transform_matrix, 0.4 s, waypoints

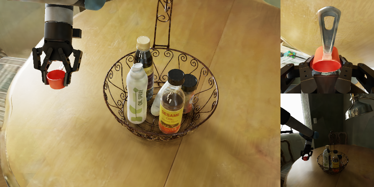R 379 288 93, -47 -57 -67, 78 -63 -1, 46. Camera 260 -290 675, 37 53 -76, 82 -57 0
matrix: 0.416 0.780 -0.467 0.379 0.528 -0.626 -0.574 0.288 -0.740 -0.008 -0.672 0.093; gripper: 0.046

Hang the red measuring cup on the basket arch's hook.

matrix: 0.585 0.798 -0.143 0.446 0.776 -0.602 -0.186 0.157 -0.235 -0.002 -0.972 0.229; gripper: 0.006
